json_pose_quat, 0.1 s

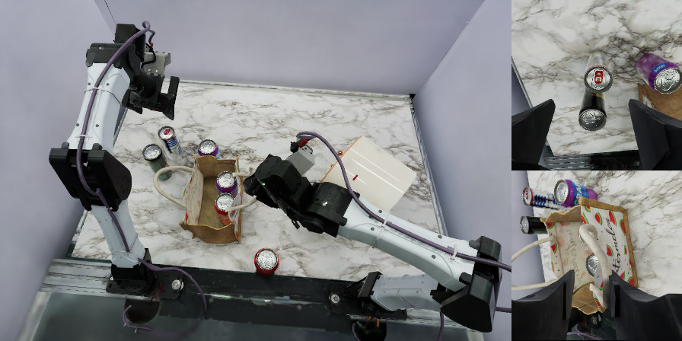R 227 21 222, 69 38 -61, -11 -79 -61, 40. L 433 320 222, 41 -6 -91, -13 -99 0, 90. Camera -83 5 855, 48 2 -88, 8 -100 2
{"right": {"position": [0.227, 0.021, 0.222], "rotation": [0.280, -0.882, 0.169, -0.340], "gripper": 0.040}, "left": {"position": [0.433, 0.320, 0.222], "rotation": [0.015, 0.976, -0.062, 0.209], "gripper": 0.090}}

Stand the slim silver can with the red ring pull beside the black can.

{"right": {"position": [0.226, 0.021, 0.224], "rotation": [0.281, -0.881, 0.170, -0.340], "gripper": 0.041}, "left": {"position": [0.434, 0.321, 0.225], "rotation": [0.014, 0.975, -0.062, 0.213]}}
